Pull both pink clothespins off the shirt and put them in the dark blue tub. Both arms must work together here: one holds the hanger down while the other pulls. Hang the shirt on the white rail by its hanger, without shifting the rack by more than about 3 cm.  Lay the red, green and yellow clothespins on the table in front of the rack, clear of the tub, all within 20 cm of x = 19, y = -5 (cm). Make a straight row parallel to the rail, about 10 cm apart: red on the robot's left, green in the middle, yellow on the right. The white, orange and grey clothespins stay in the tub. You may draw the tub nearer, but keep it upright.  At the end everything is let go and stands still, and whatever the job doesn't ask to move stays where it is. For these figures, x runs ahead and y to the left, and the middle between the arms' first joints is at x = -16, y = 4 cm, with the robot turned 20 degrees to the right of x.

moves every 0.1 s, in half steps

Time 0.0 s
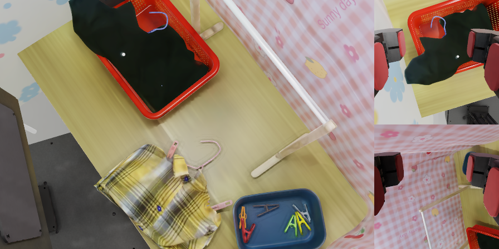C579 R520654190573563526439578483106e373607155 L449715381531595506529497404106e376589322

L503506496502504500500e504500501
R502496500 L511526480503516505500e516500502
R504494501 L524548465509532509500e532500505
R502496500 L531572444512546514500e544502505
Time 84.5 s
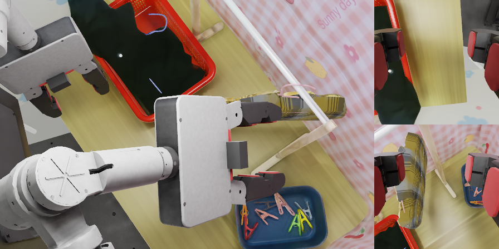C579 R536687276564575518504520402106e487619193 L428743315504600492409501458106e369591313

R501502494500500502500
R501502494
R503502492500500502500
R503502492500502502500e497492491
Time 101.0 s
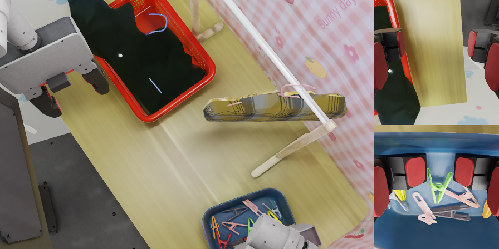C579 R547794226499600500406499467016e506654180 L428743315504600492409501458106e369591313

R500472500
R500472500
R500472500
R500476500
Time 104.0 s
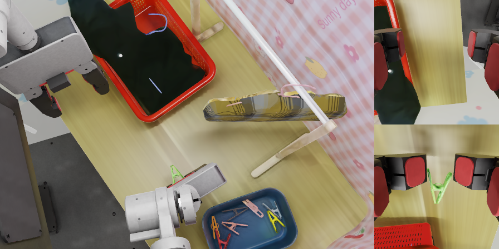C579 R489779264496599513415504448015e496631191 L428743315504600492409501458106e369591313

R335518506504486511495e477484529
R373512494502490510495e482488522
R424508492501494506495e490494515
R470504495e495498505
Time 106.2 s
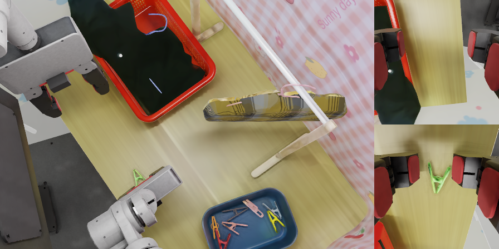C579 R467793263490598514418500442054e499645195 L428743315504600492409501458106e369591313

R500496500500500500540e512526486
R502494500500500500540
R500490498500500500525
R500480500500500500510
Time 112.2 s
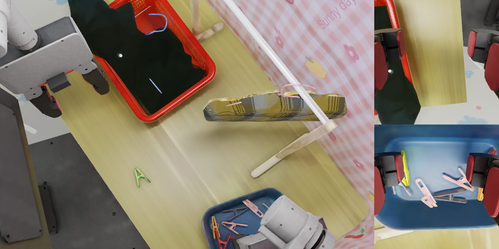C579 R546787230495600498405494468106e503653189 L428743315504600492409501458106e369591313

R498516500
R500520500
R502516498
R500512500e500520498
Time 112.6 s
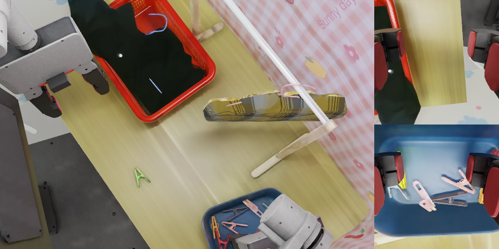C579 R546790230494600498405494468106e502655190 L428743315504600492409501458106e369591313

R498506498e503512492
R499502492
R494500487
R493500483
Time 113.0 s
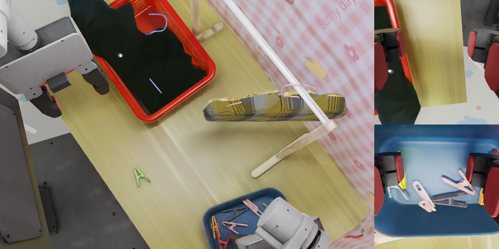C579 R545790229495600498406495467106e503655187 L428743315504600492409501458106e369591313

R487502482
R481502481
R476500482
R474500486
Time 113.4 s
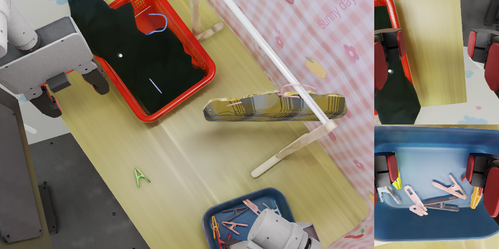C579 R541790226495600498406495467106e505650181 L428743315504600492409501458106e369591313

R483500491
R483500491
R475500490
R483500493
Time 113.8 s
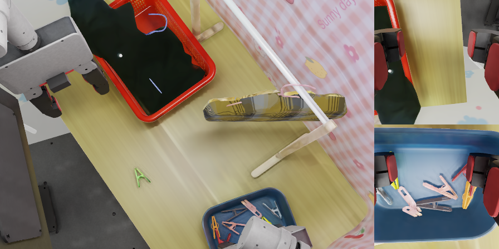C579 R538790224495600498405495468106e505647178 L428743315504600492409501458106e369591313

R494500497500500502488
R494502497500500502488
R494500497500500500514
R500496500
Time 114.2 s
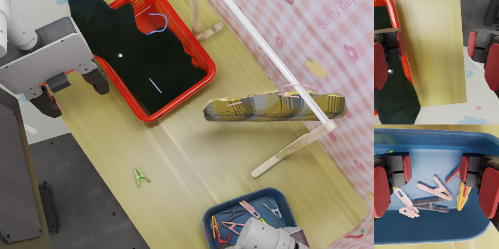C579 R536790223494600498406493467092e505647177 L428743315504600492409501458106e369591313

R502484500500500500505
R500474500
R500478500
R509488506500500498512
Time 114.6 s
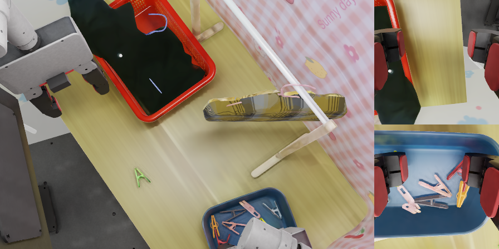C579 R536787223494600498406493468099e505645177 L428743315504600492409501458106e369591313

R517494511502500498507
R517494511
R515494510501500496500
R513496510
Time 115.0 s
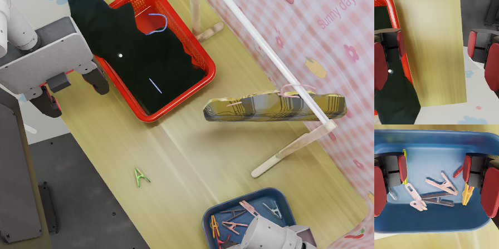C579 R539785225495600499405495468101e505645178 L428743315504600492409501458106e369591313

R513496510
R511496508
R509498506500500498500
R507498505500500498505
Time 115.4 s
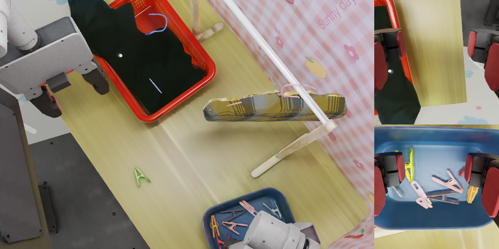C579 R541785227497600499405496468103e505646180 L428743315504600492409501458106e369591313

R509498506
R507498507
R507498505
R504498503500500498500
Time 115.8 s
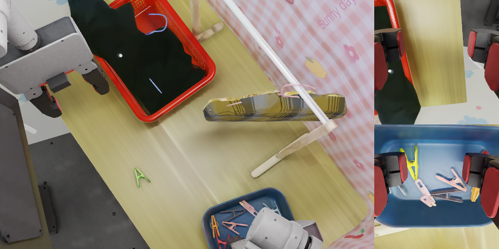C579 R543784228497600499405497468101e504646181 L428743315504600492409501458106e369591313

R504498503500500498507e501496494
R505498505
R506500503
R508500503
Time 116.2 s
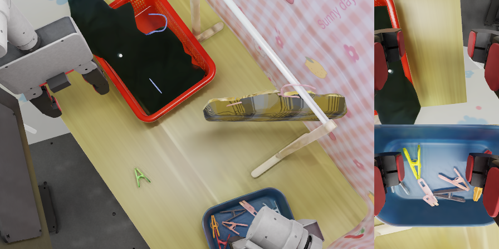C579 R544784229498600499405498468106e504647181 L428743315504600492409501458106e369591313

R506498503500500498500
R506498503e501494496
R505498505
R505498505
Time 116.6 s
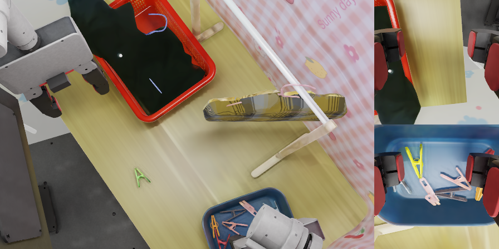C579 R545784230499600499405499468106e504647182 L428743315504600492409501458106e369591313

R506498503
R504500503502500498500
hold
hold
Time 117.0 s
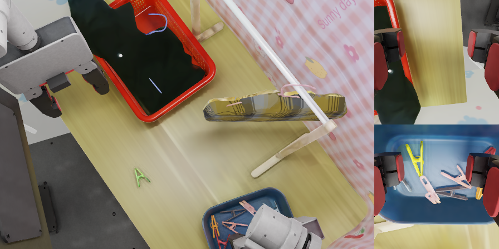C579 R545784230499600500406499467106e504647182 L428743315504600492409501458106e369591313

hold
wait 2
R503510494500498500500
R506520489500494500500
R506526487500492500500
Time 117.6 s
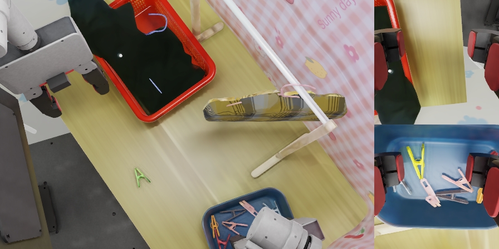C579 R546786229499600500406499465106e505648181 L428743315504600492409501458106e369591313

R506526489500492500500
R506526489500492500500
R503516492
R501514496
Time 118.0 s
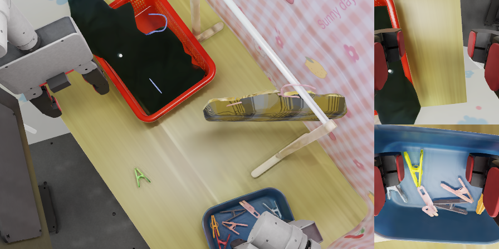C579 R547790227499600500408499461106e505651180 L428743315504600492409501458106e369591313

R500518500
R502516500500500500486
R500514500500500500486
R500510500500500500493
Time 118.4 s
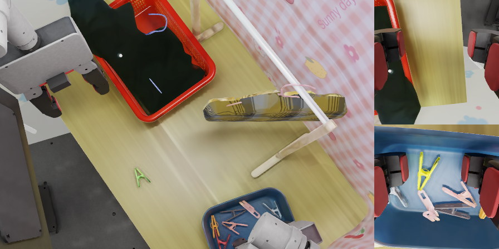C579 R547793227499600500408499461082e505653181 L428743315504600492409501458106e369591313

R500508500500500500482
R500508500500500500485
R500506500500500500479
R500506500500500500477
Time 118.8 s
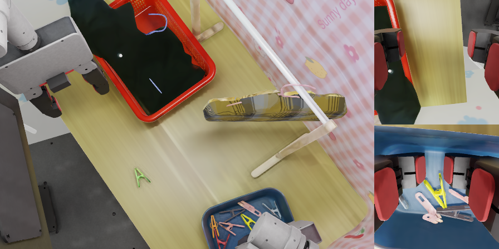C579 R547795227499600500408500461038e505654181 L428743315504600492409501458106e369591313

R500506500500500500493
R500506500500500500481
R500502502500500500485
R498502500500500500493
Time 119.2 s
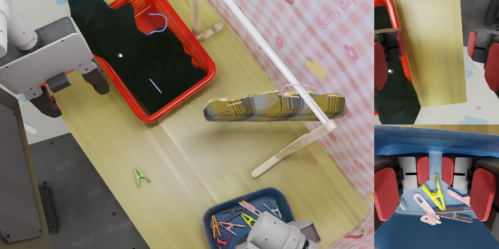C579 R547796227499600500408499461013e505655181 L428743315504600492409501458106e369591313

R500500500500500500485
R500500500500500500496
hold
R500496500
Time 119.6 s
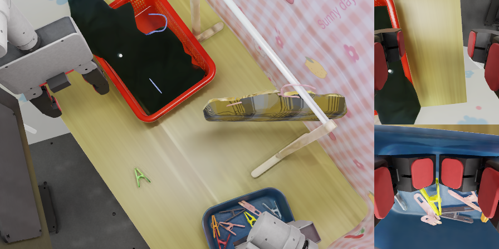C579 R547796227499600500408499461002e505654181 L428743315504600492409501458106e369591313

R500494500
R500484500
R500476500
R500472500
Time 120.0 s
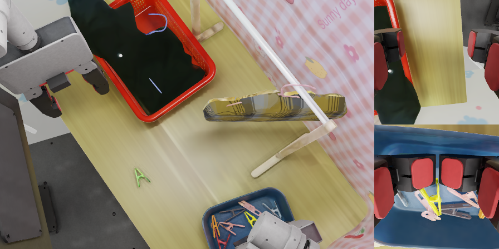C579 R547792227499600500408499461002e505652181 L428743315504600492409501458106e369591313

R500472500
R500470500
R500476500
R500476500
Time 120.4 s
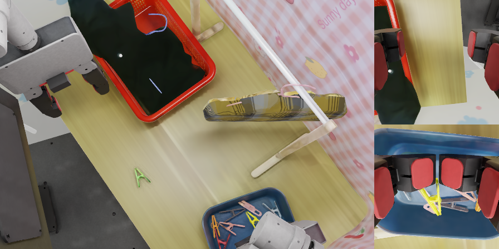C579 R547787227499600500408499461002e505649180 L428743315504600492409501458106e369591313

R500474500
R500472500
R500472500
R500470500
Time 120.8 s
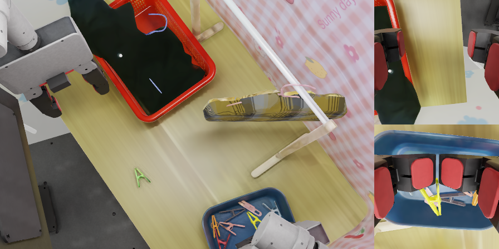C579 R547781227499600500408499461002e505645179 L428743315504600492409501458106e369591313

R500470500
R500472500
R500478500
R500478500
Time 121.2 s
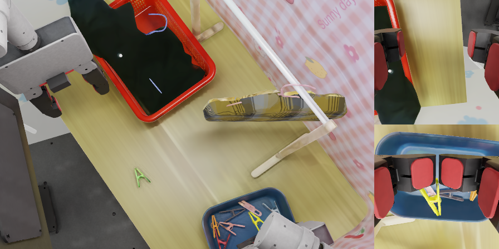C579 R547776227499600500408499461002e504642179 L428743315504600492409501458106e369591313

R500472500
R500470500
R500476500
R498488500
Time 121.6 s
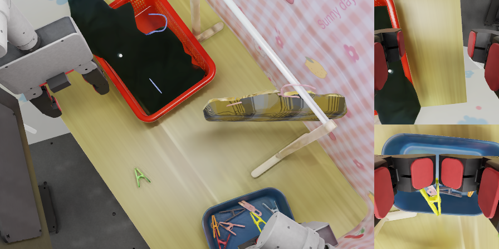C579 R547771227499600500408499461002e503639178 L428743315504600492409501458106e369591313

hold
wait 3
R497500504e500500502
R490502513500500498499e497496504
R478504525499502496499e495490507
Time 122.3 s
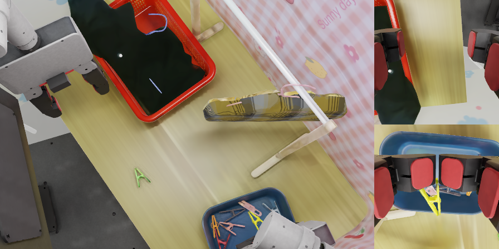C579 R546771227500600500408499461002e503639178 L428743315504600492409501458106e369591313

R466504535e492486511
R455506542501502496499e492482511
R438508545501502494499e489476506
R426510543503502494499e489474508
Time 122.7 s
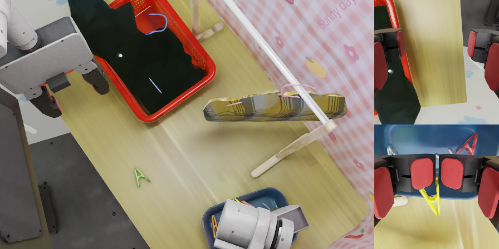C579 R534772237503600500407503464002e501635181 L428743315504600492409501458106e369591313

R415512539e486472512
R404514533502502498499e483474516
R395516524e483474516
R389516513502502500499e484474514
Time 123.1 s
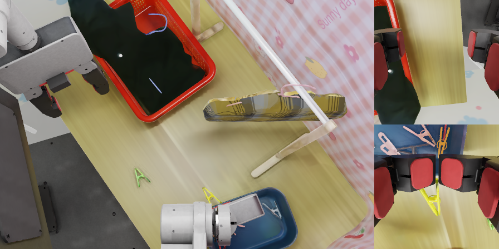C579 R516775243504600501406504465002e498630183 L428743315504600492409501458106e369591313

R387516498502502502499e482474513
R391516487499504504499e484476514
R398516478e484480514
R411514474499502504499e486482510
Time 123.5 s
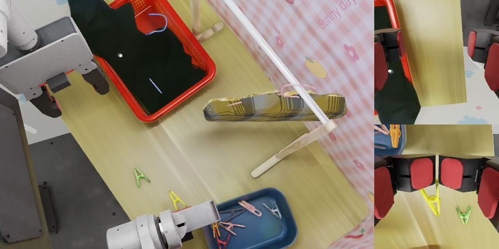C579 R490779239502600501405502468002e495624186 L428743315504600492409501458106e369591313

R425510472499502506499e489486508
R447508476e491490507
R468504485498502502499e495496505
R488502496e499500504
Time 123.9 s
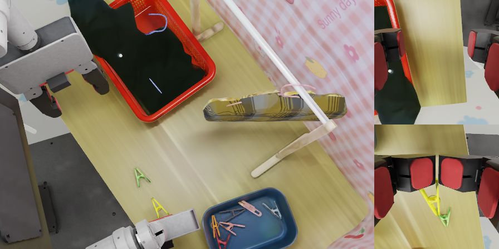C579 R481780235499600500405499469002e493622187 L428743315504600492409501458106e369591313

hold
hold
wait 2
R500512500
R500524502
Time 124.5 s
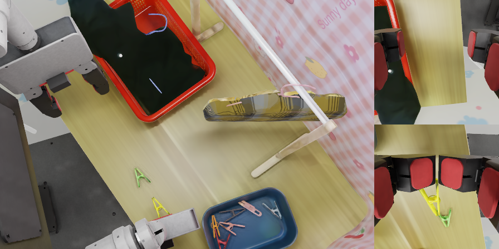C579 R481782235500600500405499469002e493623188 L428743315504600492409501458106e369591313

R500528502
R498528502e518532501
R498528502e520538499
R500530502
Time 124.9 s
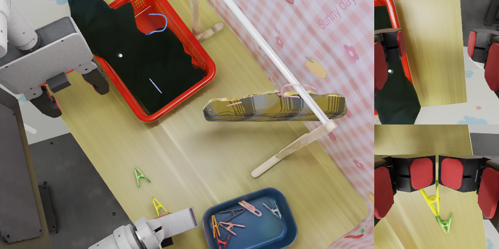C579 R480787236499600500405499468002e496629189 L428743315504600492409501458106e369591313

R500518502
R500518500
R498524502e515534496
R498524502e517538493
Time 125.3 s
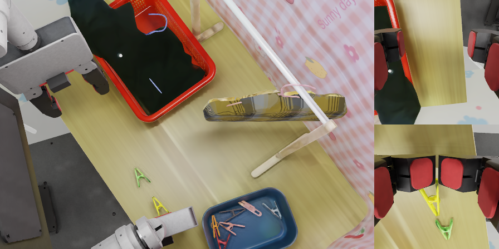C579 R480792236499600499405499468002e498634190 L428743315504600492409501458106e369591313

R498518500
R500512500
R500504500500500500514
R500500500500500500513e510516487
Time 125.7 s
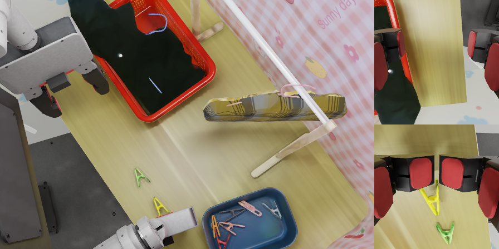C579 R481794236500600500405499469012e499637189 L428743315504600492409501458106e369591313

R500498500500500500512e512518486
R500500498500500500494
R502498500
hold
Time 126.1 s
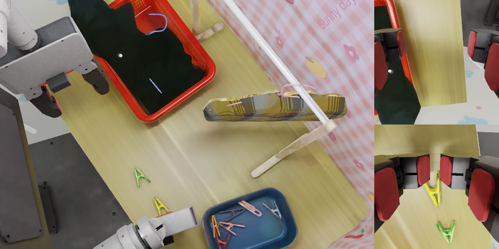C579 R481794236500600500405500469016e500639187 L428743315504600492409501458106e369591313

R500488498
R501480496e505496483
R503476496500500500524e505496481
R501472494500500500527
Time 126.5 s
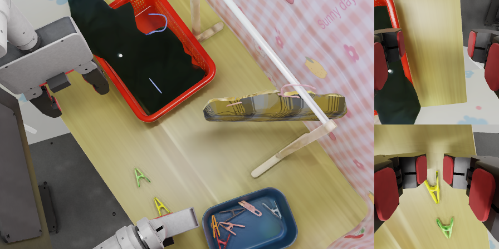C579 R481790236499600500405499469032e501638185 L428743315504600492409501458106e369591313

R501472494
R503472496500500500505
R501476496
R503474496500500500540
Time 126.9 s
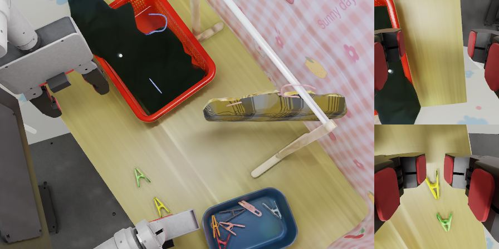C579 R481784235499600500405499469049e500634182 L428743315504600492409501458106e369591313

R506472499500500500534
R506472499500500500511
R506472499
R506472499
